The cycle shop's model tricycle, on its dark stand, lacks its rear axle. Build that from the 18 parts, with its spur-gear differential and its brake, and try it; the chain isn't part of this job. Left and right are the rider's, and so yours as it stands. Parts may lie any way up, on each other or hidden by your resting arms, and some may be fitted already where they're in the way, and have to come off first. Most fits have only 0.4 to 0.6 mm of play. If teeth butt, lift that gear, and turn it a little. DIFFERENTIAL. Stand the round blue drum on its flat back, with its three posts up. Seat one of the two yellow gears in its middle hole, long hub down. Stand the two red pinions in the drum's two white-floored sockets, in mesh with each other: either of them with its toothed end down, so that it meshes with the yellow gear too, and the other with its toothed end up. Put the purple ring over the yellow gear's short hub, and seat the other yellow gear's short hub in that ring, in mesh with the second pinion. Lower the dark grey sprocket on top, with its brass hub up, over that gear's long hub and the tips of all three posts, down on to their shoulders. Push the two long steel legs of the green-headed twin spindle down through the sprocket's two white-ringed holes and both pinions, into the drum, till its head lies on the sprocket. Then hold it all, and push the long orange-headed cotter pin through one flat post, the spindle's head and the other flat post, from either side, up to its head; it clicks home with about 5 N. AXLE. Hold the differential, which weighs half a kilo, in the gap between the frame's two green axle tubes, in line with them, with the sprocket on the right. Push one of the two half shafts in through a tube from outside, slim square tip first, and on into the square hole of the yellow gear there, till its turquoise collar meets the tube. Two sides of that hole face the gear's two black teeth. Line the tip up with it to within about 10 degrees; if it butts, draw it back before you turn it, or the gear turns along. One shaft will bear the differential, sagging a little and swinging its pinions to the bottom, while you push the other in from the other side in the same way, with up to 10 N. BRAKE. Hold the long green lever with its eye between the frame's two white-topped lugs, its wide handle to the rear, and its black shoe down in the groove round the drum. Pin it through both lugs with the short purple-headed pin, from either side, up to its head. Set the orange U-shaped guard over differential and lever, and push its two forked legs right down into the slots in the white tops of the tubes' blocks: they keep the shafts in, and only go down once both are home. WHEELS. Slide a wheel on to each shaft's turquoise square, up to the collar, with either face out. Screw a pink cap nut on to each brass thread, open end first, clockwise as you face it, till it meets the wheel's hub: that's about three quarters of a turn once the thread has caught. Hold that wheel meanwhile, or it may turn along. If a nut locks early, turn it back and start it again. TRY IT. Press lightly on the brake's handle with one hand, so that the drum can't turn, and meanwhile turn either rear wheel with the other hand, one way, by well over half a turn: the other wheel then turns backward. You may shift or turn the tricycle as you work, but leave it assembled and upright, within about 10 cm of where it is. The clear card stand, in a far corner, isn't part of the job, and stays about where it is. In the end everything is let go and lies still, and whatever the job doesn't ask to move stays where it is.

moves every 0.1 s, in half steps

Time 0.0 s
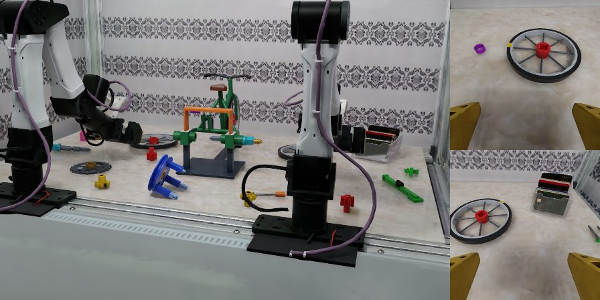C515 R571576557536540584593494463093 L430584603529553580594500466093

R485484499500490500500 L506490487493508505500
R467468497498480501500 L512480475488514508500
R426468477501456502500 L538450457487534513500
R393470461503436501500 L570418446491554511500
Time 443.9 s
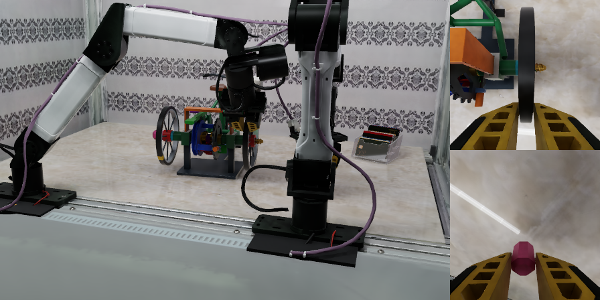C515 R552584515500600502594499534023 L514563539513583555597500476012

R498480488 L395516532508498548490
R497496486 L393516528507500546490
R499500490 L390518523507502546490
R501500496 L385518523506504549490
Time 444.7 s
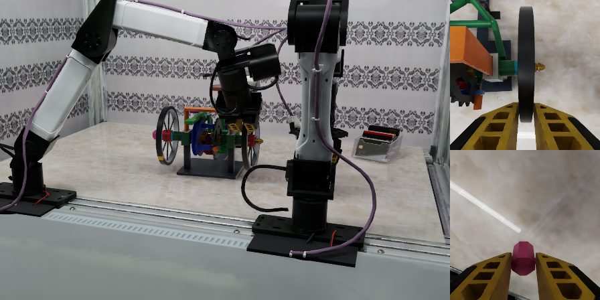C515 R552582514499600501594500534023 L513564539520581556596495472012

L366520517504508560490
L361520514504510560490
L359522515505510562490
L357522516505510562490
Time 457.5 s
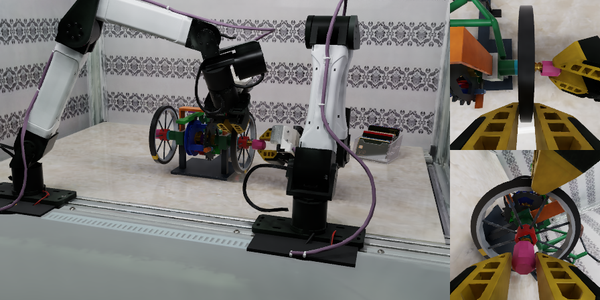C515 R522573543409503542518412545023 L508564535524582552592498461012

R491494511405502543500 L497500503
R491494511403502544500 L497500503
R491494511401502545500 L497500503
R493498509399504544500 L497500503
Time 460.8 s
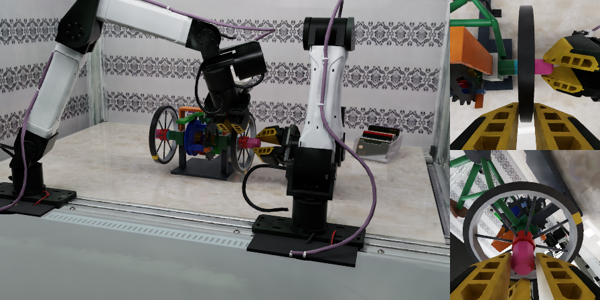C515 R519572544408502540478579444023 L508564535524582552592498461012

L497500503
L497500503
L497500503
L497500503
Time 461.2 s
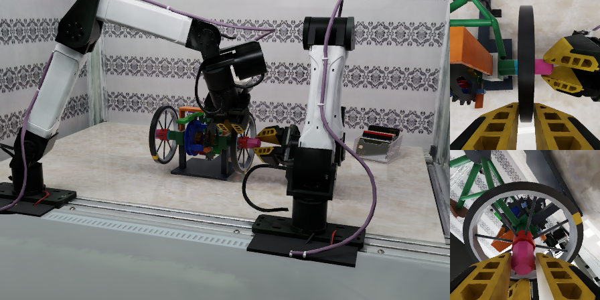C515 R519572544408502540478580444023 L508564535524582552592498461012

R500498500502500499517 L497500503
R500500500500500500517 L497500503
R500500500508500497511 L497500503
R500500500515500495500 L497500503
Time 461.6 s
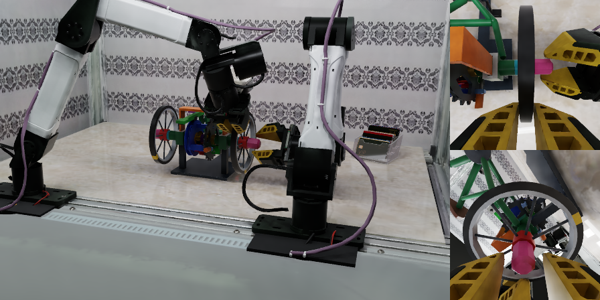C515 R519572544408502540478580444039 L508564535524582552592498461012

R500500500548498479500 L497500503
R500500500579498466500 L497500503
R500502500601498456500 L497500503
R500502500611496453500 L497500503
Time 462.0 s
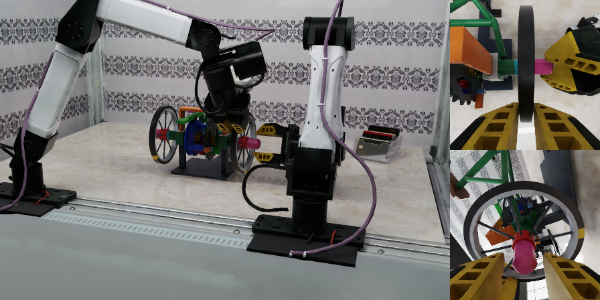C515 R519572544408502540491596474039 L508564535524582552592498461012

R500502500618496451500 L497500503
R500504500621496447500 L497500503
R500506500623496447500
R500506500621496447500 L497500503
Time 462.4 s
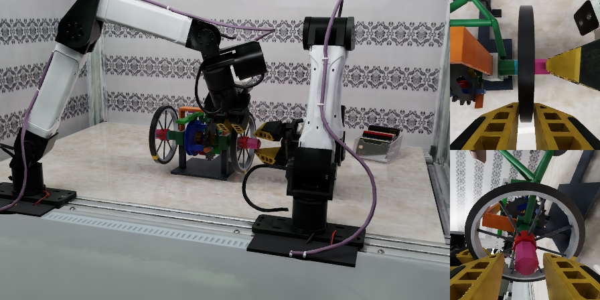C515 R519572544408502539515594530039 L508564535524582552592498461012

R500506500620496448500 L497500503
R500506500620496448500 L497500503
R500504500620496448500 L497500503
R500504500620496448500 L497500503
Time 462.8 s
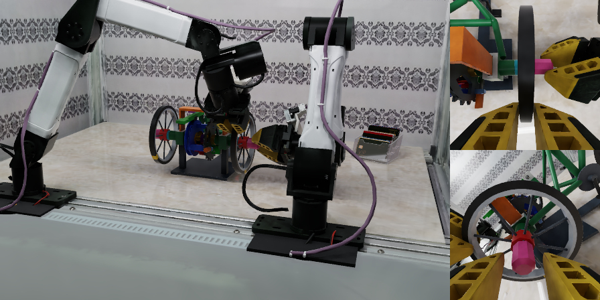C515 R519573544408503539534556575039 L508564535524582552592498461012

R500502500620496448500 L497500503
R500500500620496448500 L497500503
R500500500620496448500
R500500500620496448500 L497500503
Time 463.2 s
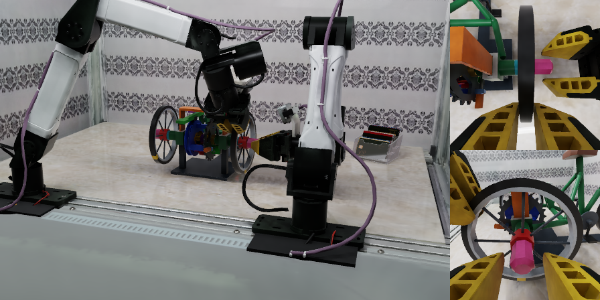C515 R519573544408503539539497592039 L508564535524582552592498461012

R500500500620496448500 L497500503
R500500500620496448500 L497500503
R499500498611496453500 L497500503
R499502498603496456500 L497500503
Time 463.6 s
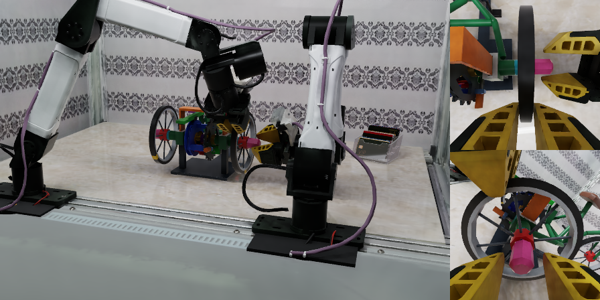C515 R519573545408503539530439574039 L508564535524582552592498461012

R499502498572498469500
R500502500544498481500 L497500503
R499504498520500491500 L497500503
R499502498507500495500 L497500503
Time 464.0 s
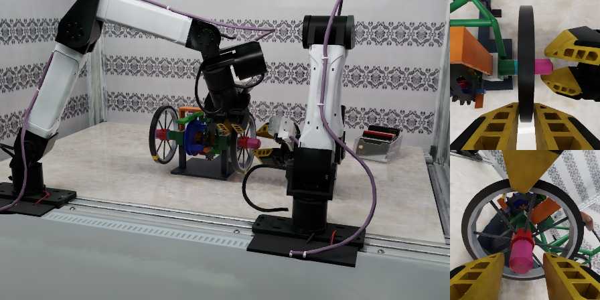C515 R519573545408503539521420556039 L508564535524582552592498461012

L497500503
L497500503
R499506498 L497500503
R500506500 L497500503
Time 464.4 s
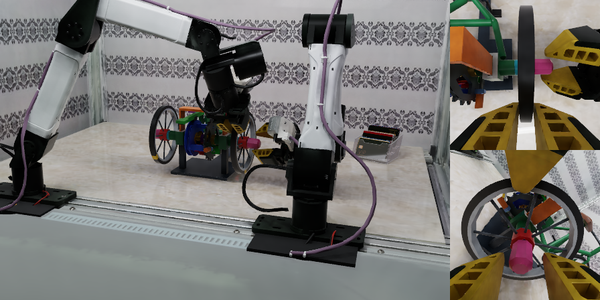C515 R519573545408504540521419555039 L508564535524582552592498461012

L497500503
L497500503
R500502500499500503495 L497500503
R500500500501500502495 L497500503
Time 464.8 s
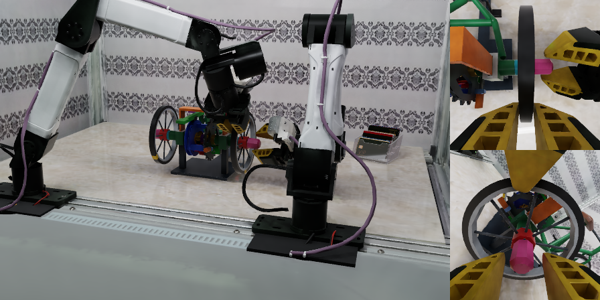C515 R519573545408504540521420556036 L508564535524582552592498461012

R500502500500500500490 L497500503
R499504498498500501490 L497500503
R499502498498500501490 L497500503
R499502498500500500490 L497500503
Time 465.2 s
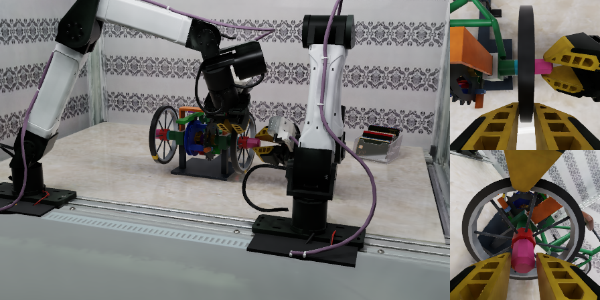C515 R519573545408504540521420556024 L508564535524582552592498461012

R500500500502500499490 L497500503
R500500500502500499490
R500500500502500499495 L497500503
R500500500502500499495 L497500503
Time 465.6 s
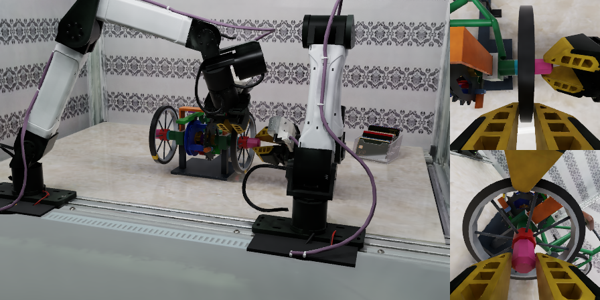C515 R519573545408504540521420557023 L508564535524582552592498461012

R500500500502500499495 L497500503
R500500500502500499505
hold
L497500503
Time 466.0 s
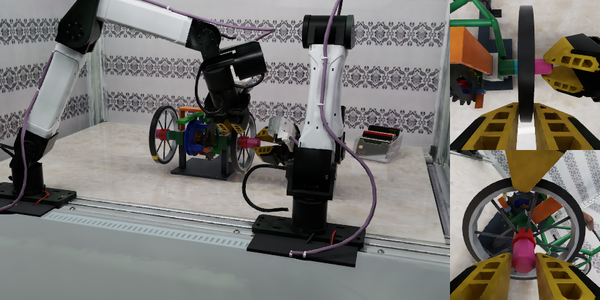C515 R519573545408504540521420556023 L508564535524582552592498461012

L497500503
hold
L497500503
L497500503
R500500500474500511500 L497500503
R500500500450500521500 L497500503
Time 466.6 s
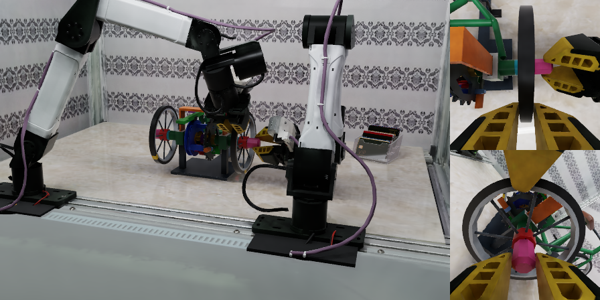C515 R519573545408504540523423559023 L508564535524582552592498461012

R500500500432502530500 L497500503
R500500500423502533500 L497500503
R500500500421502534500 L497500503
R500500500421502534500
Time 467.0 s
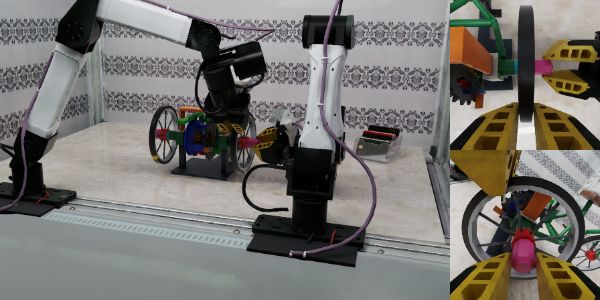C515 R519573545408504540533449580023 L508564535524582552592498461012

R500500500421502534500
R500498500419502536500 L497502503
R501498502418502537500 L497500503
R501500502418502537500 L499500503
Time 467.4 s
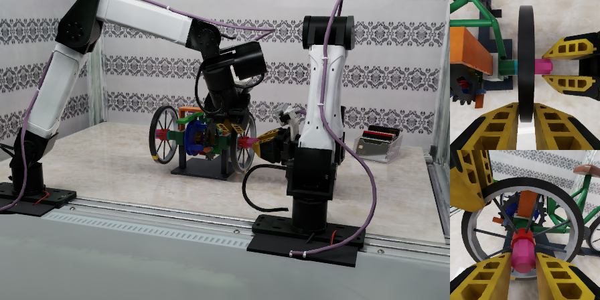C515 R519573544408503539538483591023 L508564535524582552592498461012

R501500502415502536500 L497502503
R500500500500500500500 L497502503
R500500500500500500500 L498502505
L497502503
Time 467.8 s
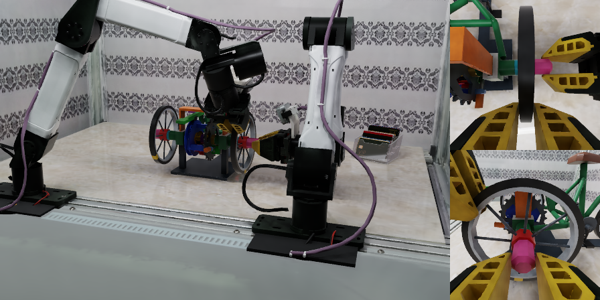C515 R519573544408503539539496592023 L508564535524582552592498461012

L497502503
L497502503
R500500500491500503500 L497502503
R500500500480500509500 L497502503
R500500500472500512500 L497502503
R500500500467502514500 L497502503
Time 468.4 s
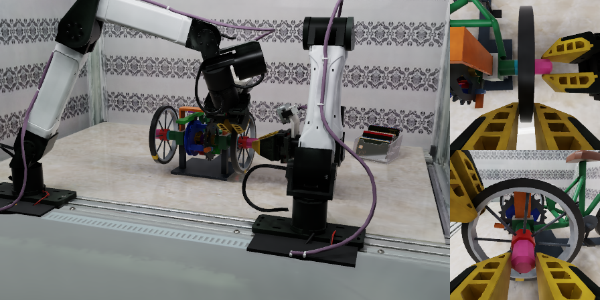C515 R519573544408503539539500592023 L508564535524582552592498461012

R500500500500500500500 L497502503
R500500500500500500500 L497502503
L497502503
L497502503
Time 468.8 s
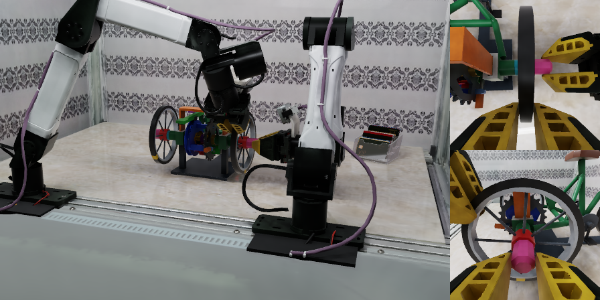C515 R519573544408503539539502592023 L508564535524582552592498461012

R500500500500500500516 L497502503501500502516
R500500500500500500516 L497502503501500502516
R500500500504500499510 L495502504501498502513
R500500500506500498500 L504502499
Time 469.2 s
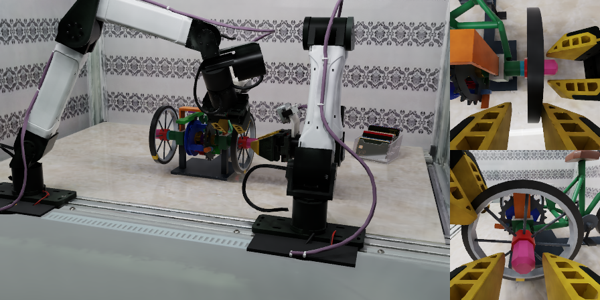C515 R519573544408503539539501592038 L506563536521581554592501462027

R499502498526498489506 L501492491
R499504498542498481506 L497482484496500499500
R499504498570496469500 L494472477496502499500
R498504501589496463500 L490462470494506502500
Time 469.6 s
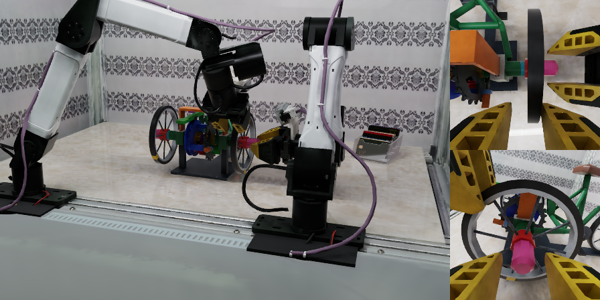C515 R519573544408503539537476590043 L506563536521581554593501462027

R496504501603494456500 L477460476491510505500
R494504502613494453500 L464460483489514510500
R493502505618494451500 L453460487486518515500
R494502506620494448500 L443456488483522519500
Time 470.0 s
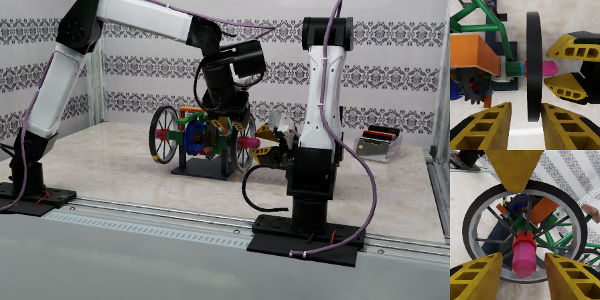C515 R518573544408503538523426563043 L506562536521582553592503460027

R493502509613494453500 L429454491479528524500
R493498511603496456500 L415454492479530531500
R492490513583496465500 L391448504479536537500
R492488513565498473500 L370444515477538544500
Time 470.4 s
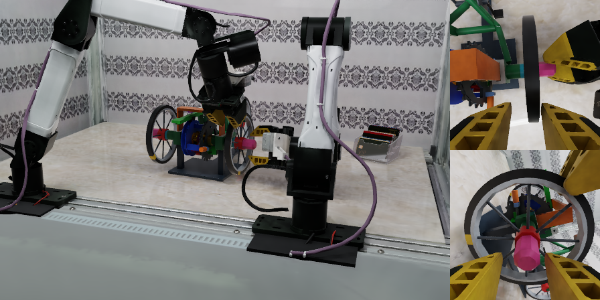C515 R516574545407504537504402522043 L503560536522588543586504449027

R492488513542500481500 L362446524480536545472
R492490513524500490500 L361450531485532548472
R494490513513500494500 L361462540494526549488
R496488512508500497500 L374460552502520542488
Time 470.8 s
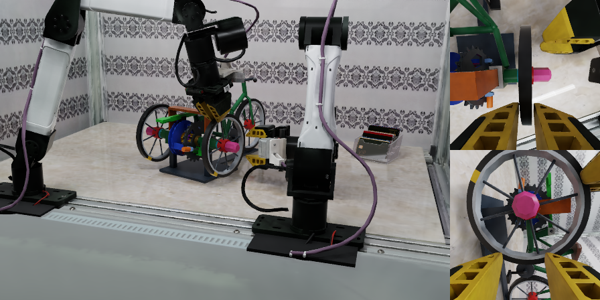C515 R515574545407505536499400509043 L496557534519595525575502434012

R498488511 L372458559506518542488
R501488510 L372458565510516541490
R501490510 L378466570515512537490
R501492510 L386474573520506533490
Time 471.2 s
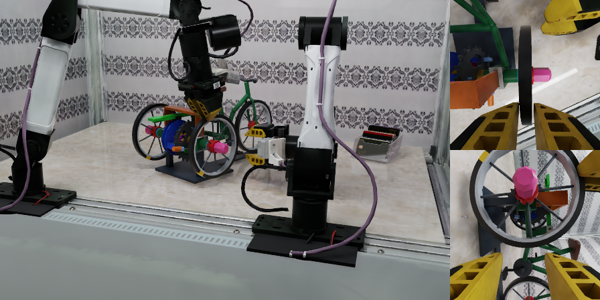C515 R514573545407504536498400507043 L491556534515598515567501426012

R503492509 L392488573524500532490
R503492508 L398502573528494531490
R501494504 L405502575527492529490
R501496502 L410500576528490531490
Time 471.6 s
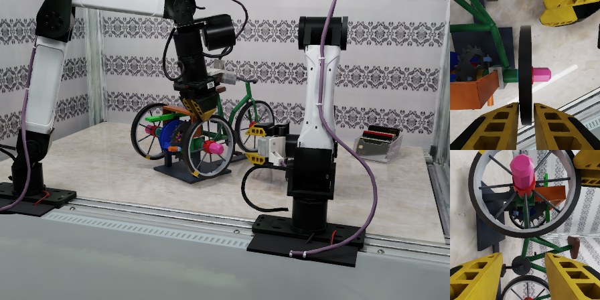C515 R514573546407504536498400507043 L489556533516598514564500423012

L410500576528490531490
L410500578528488533490
L410500578528488533490
L410500578528488533490
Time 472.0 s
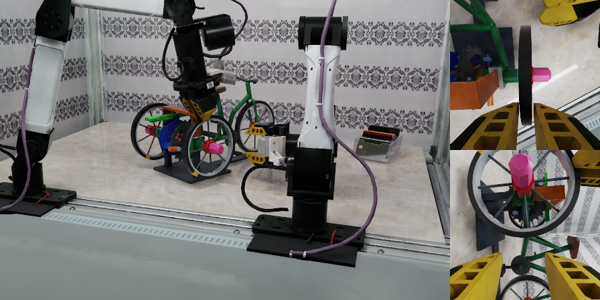C515 R514573546407504537498400507043 L489556533516598514564500423012

L410500578528488533490
L410500578528488533490
L410500578528488533490
L410500578528488533490
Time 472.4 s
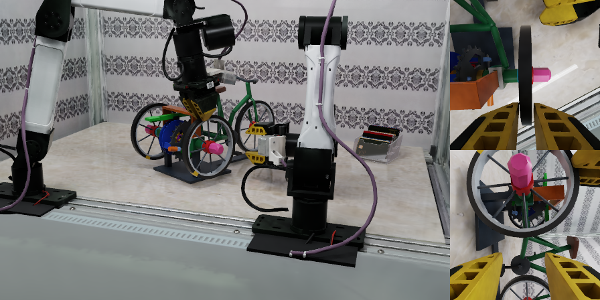C515 R514572546407504537498400507043 L489556533516598514564500423012

L422500567525490529490
L432500560521490524490
L443498549518492521490
L452498540517494519490
L461498533514494516490
L469498526511496513490
L469498526511496513490
L477498519510496511490
L482496515510496509490
L487496511507498508490
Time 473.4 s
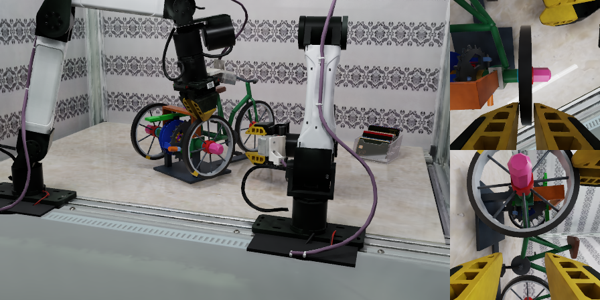C515 R514572546407504536498400508043 L489556533516598514564500423012

L487496511506498506490
L491496505506498504490
L494496502505500502490
L499496498
L502496495503500501490
L503496497
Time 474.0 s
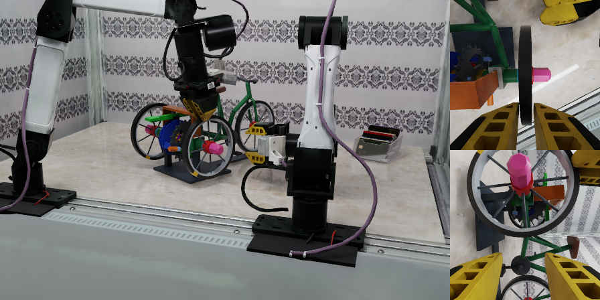C515 R514572546407504536498400508043 L489556533515598514564501423012

L501496497
L501496497
L501496497
L501496497
L501496497
L501496497
L501496497
R508502497498500501500 L500498500503500501523
R516506497 L497498503503500501522
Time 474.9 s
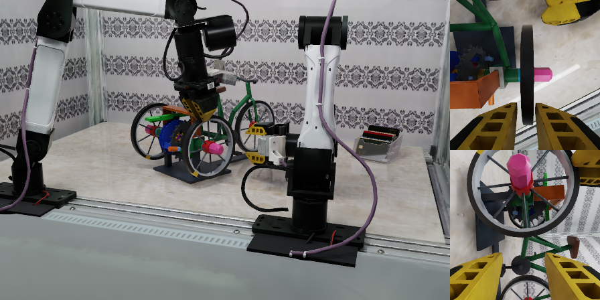C515 R514573546407504536498400508043 L487557534513598516564504424024

R522508497492502503500 L499498503502500499518
R525508493487500505500 L516494492497502491500
R526508489461500516500 L514494493495502491500
R524506485439498525500 L512496492495502493500
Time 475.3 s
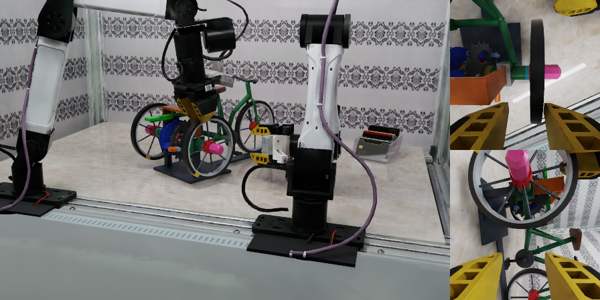C515 R518573547408505539501401516043 L486557534511598517564506424033

R521506480406500539500 L511484490495502493500
R519508474380500550500 L509474489495502493500
R517504475354502561500 L508462487495502493500
R516500478338502571500 L506452487495502491500
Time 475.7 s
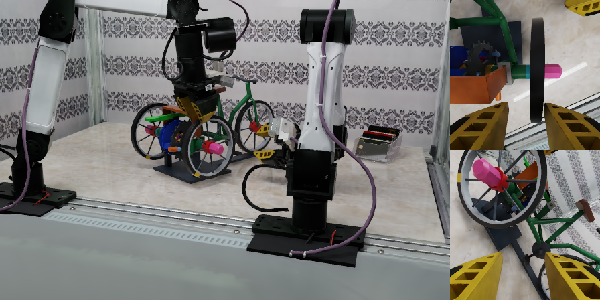C515 R521573547408507539520423561043 L486556534509598517564507424034

R512500481422498538500 L505442483497502491500
R510502480509492501500 L504438482496502489500
R510502480583488471500 L507436483495502487500
R511496488627490456500 L519440476493502481500
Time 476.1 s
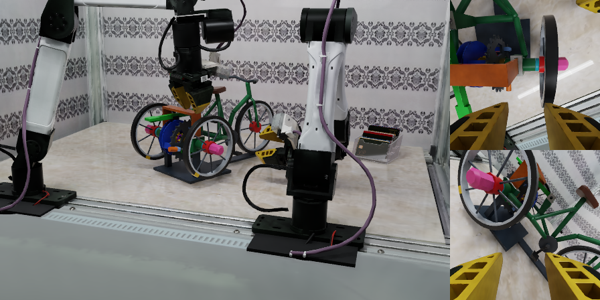C515 R522574546408508539520423561043 L482551535504598520564512424034

R509492490603492467500 L531450472490504478500
R507492491568492483500 L535462473490504476500
R504496488537494496500 L539472472488504477500
R504498486520494502500 L541476471490504476500
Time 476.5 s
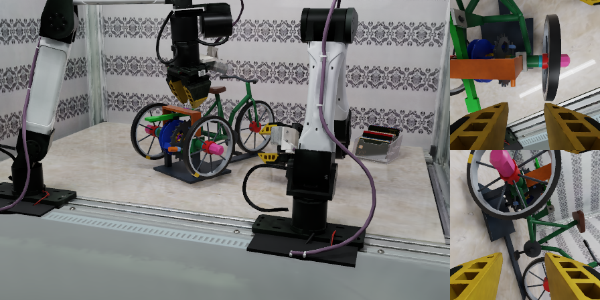C515 R522573547409507540507406532043 L481548535503598520564514425034

R504500486510494505500 L543476472489504474500
R503502484505496507500 L545476472489504474500
R502504487500496506500 L544478474489502474500
R498506488498496507500 L539482478488502477500
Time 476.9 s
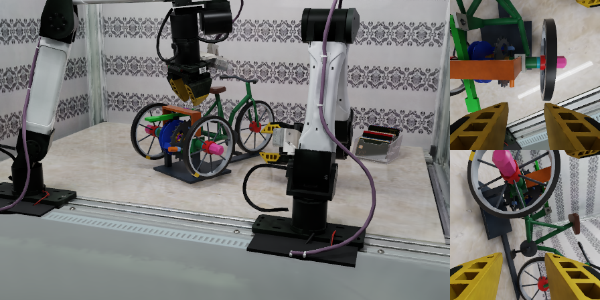C515 R523573547408505540506404528043 L482547535506598520565511425034

R496504489496496506500 L531486479490504482500
R496500489496496506500 L524488483493504486500
R497496492498496505500 L517490488496502489500
R498494494 L508492493500502494500
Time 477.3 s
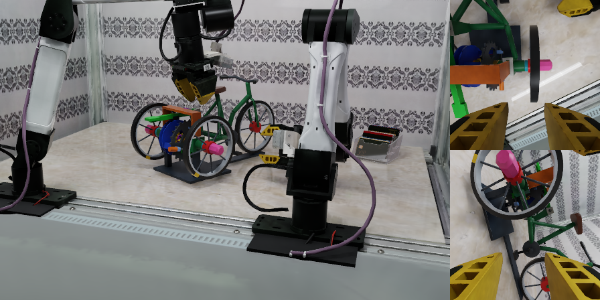C515 R523574546408505540507405529043 L486546533512598516565504424034

R498494494 L501494497
R498494494 L496494501
R498494494 L495494504
R498494494 L495496504
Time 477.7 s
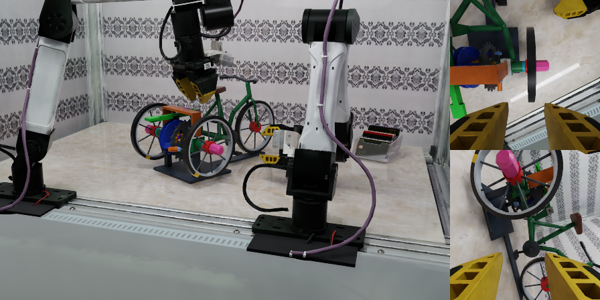C515 R523574546408505540507405529043 L486546532514598516565503424034

R496494495 L497500503
R496494495 L497502503
R496494495 L496502501
R496494495 L498502501
R496494495
R496494495
R498494494
R498494494
R496494495
R496494495
R499490503498500505460 L476500510501512497466
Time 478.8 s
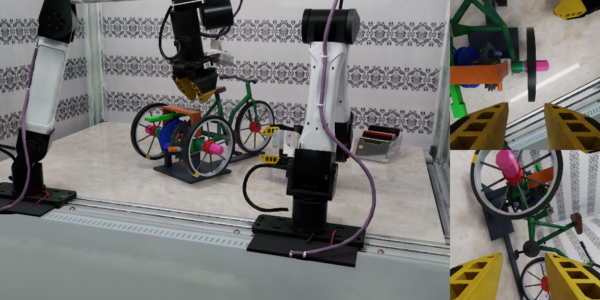C515 R523574546408505540507405530032 L486545532514598516564503424024

R500486513494502506460 L455498522501524496466
R503488520484508510478 L415494536502534495486
R505492526476514510500 L394488549503538490500
R513500544455528518500 L400490547504534488500
